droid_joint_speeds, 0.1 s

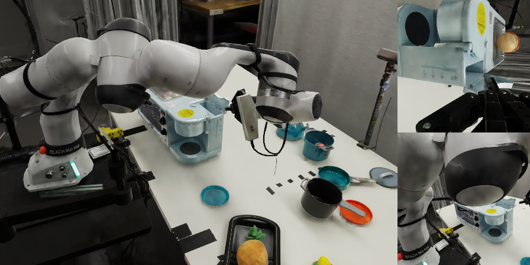R joints 113 -61 -125 -79 7 81 -29, 543 -119 259, -27 87 -41, -6 41 91, 0. Camera 54 -949 805, 34 76 -56, 91 -41 0

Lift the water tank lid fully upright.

[-0.05, 0.04, 0.02, 0.14, 0.02, -0.19, 0.05, 0.54]
